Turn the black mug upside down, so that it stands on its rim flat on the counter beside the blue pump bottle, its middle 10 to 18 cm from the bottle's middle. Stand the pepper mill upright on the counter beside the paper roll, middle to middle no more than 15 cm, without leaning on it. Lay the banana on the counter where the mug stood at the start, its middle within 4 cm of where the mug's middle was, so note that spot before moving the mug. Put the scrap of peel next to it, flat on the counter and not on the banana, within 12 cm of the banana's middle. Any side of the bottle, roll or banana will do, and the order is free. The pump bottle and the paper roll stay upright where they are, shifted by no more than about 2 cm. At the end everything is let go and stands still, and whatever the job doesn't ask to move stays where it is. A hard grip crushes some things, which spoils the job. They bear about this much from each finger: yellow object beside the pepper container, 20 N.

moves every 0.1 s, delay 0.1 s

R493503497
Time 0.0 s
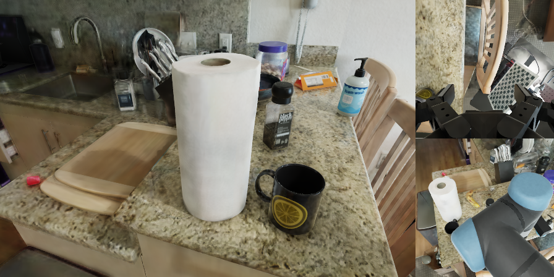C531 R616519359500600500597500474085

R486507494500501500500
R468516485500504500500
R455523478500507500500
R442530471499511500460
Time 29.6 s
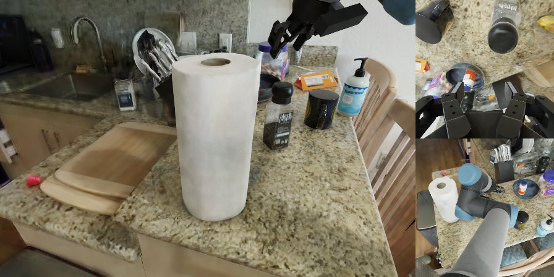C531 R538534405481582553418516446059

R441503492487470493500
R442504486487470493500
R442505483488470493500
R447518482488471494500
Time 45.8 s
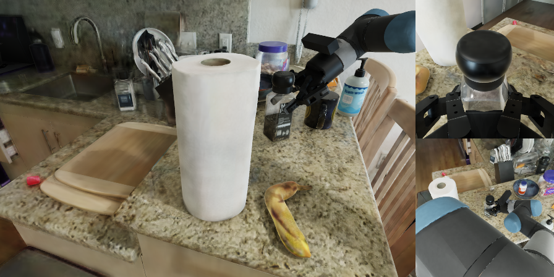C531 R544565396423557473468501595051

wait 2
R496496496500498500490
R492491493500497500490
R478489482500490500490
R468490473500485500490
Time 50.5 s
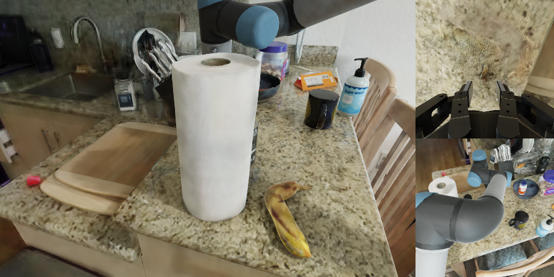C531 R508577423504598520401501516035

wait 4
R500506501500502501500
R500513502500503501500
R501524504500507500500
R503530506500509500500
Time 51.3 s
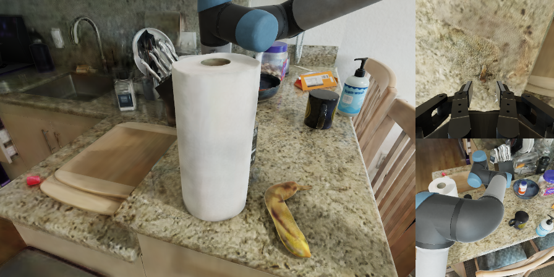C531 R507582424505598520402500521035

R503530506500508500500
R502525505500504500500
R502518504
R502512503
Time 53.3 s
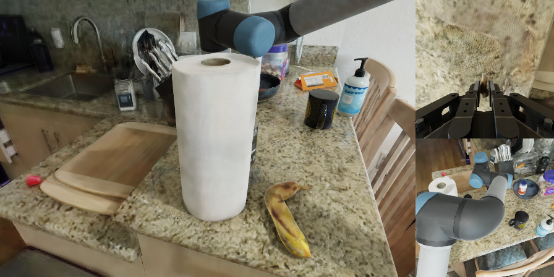C531 R508582426506598519403501526012

hold
hold
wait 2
R503492498
R506485497
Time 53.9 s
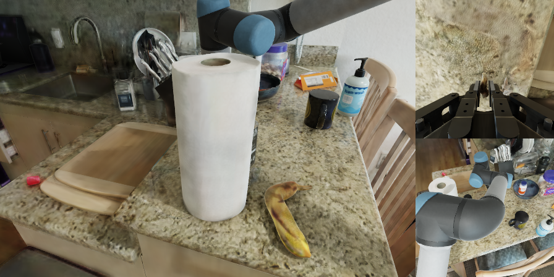C531 R509580426506598520403500526012

R524477487500498500490
R541475478500497500490
R560480468500495500490
R568488465500494500490
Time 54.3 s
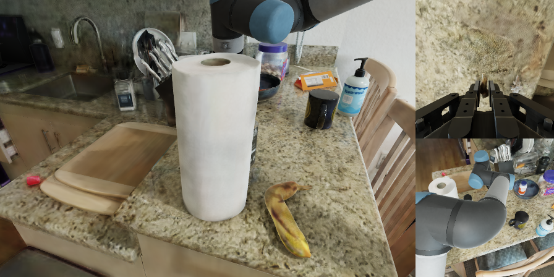C531 R521572419505598520403500523012

R572496460500493500490
R570498457500493500490
R562501448500492500490
R556501441500492500490
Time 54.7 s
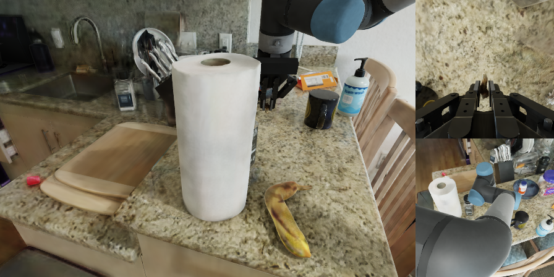C531 R546571403503598521401500514012

R540501431500492500490
R529500426500492500490
R511501421499491500490
R502501419499491500490
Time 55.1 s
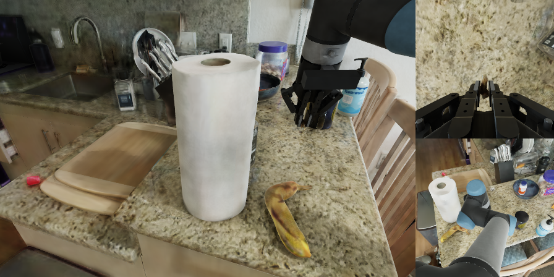C531 R558571377501598521400500504012

R492506421499493500490
R491510423500494500490
R490518434500495500490
R493525442500495500490
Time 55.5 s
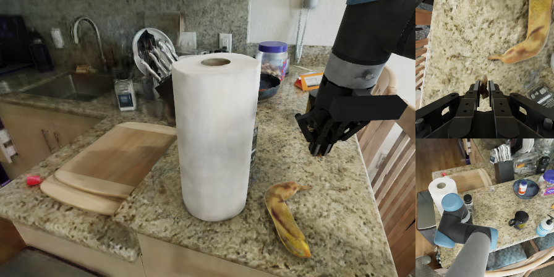C531 R554574347499598521400500495012

R495533460500497500490
R497537472500498499490
R499535486
R501530492
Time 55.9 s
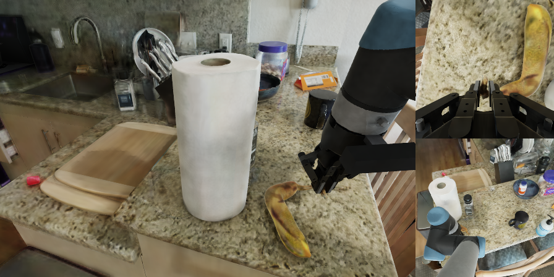C531 R552584338498598521400500492012

R502522497
R502518498
R501511498
R501507498
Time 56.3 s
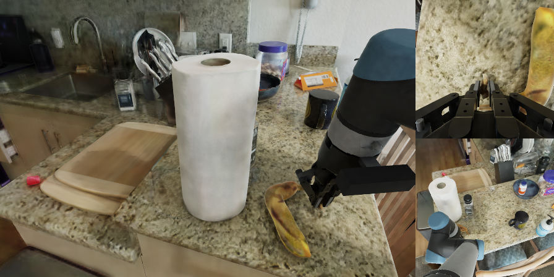C531 R553590338498598521400500492012

R502504498499499500519
R502504499499499500519
R502504499499499499519
R501502500500500499510
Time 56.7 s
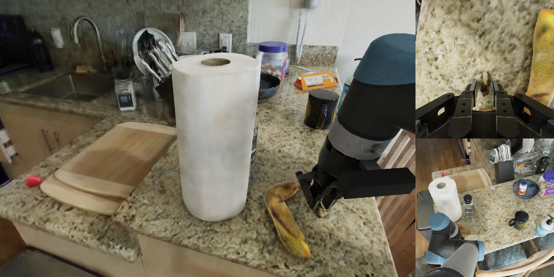C531 R553591337499598521400500491031

R500501500
hold
hold
hold
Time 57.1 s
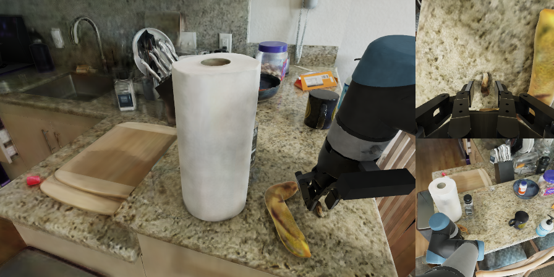C531 R553591337499598521400500492031

hold
R500494499
R500486499
R500466497500500500540
R500451496500500501540
R499439495500500501540
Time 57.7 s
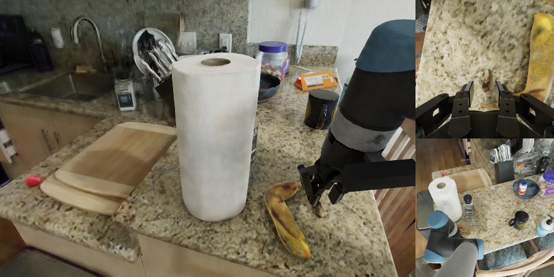C531 R553579336499598520400501491051

R499439495500500501540
R498453496501500500527
R499468497501500501515
R499485499
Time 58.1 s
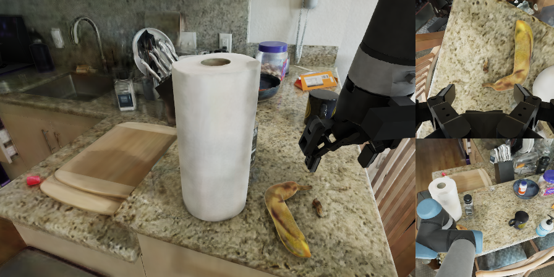C531 R553565334499598520400501491085

R499491500
R499497501
R499497501
R499497501
R500497501
hold
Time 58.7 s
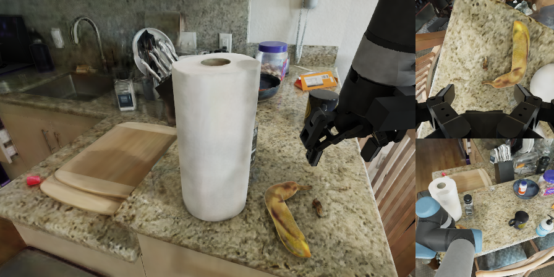C531 R553563334498598520400500491085

hold
hold
hold
hold
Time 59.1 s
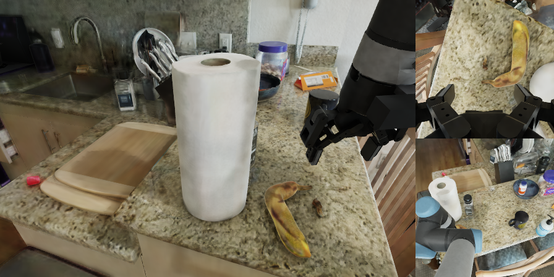C531 R553563334498598521400500491085

hold
hold
hold
hold
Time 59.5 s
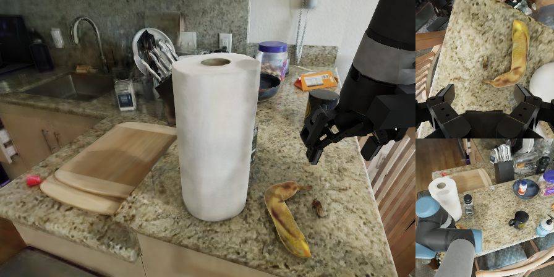C531 R553563334498598521400500491085

hold
hold
hold
hold
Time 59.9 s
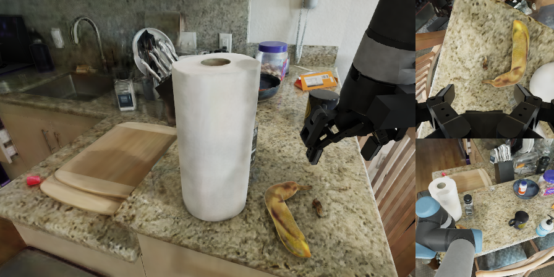C531 R553563334498598521400500491085

hold
hold
hold
hold
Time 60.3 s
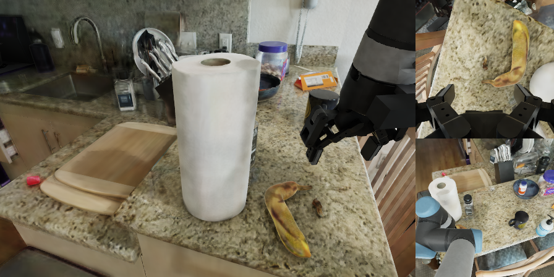C531 R553563334498598521400500491085

done
